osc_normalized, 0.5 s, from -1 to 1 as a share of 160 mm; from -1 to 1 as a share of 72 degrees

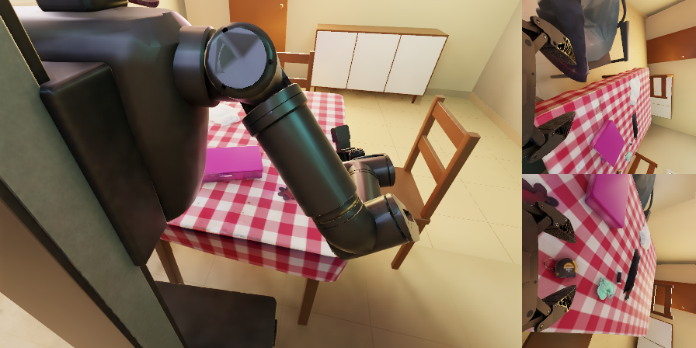R 431 -389 52, 73 40 -55, 48 -88 -1, 86. L 267 429 202, 74 -35 -57, -40 -91 4, 92. Camera -355 -292 631, 77 10 -63, 13 -99 0

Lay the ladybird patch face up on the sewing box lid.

[0.004, 0.655, 0.053, 0.027, -0.071, 0.418, -0.87, 0.000, 0.000, 0.000, 0.000, 0.000, 0.000, -1.00]
